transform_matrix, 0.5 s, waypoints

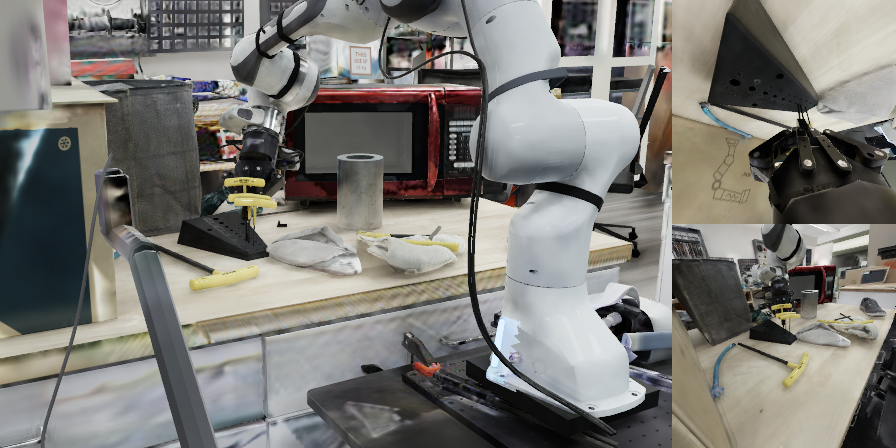R 568 227 77, -46 40 -79, -67 -74 1, 3. Camera -737 744 415, 85 -47 -25, -48 -88 0
matrix: 0.587 -0.668 -0.458 0.568 -0.534 -0.744 0.401 0.227 -0.608 0.010 -0.794 0.077; gripper: 0.003

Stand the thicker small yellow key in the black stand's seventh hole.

matrix: 0.597 -0.666 -0.447 0.578 -0.528 -0.746 0.405 0.230 -0.604 -0.006 -0.797 0.082; gripper: 0.000
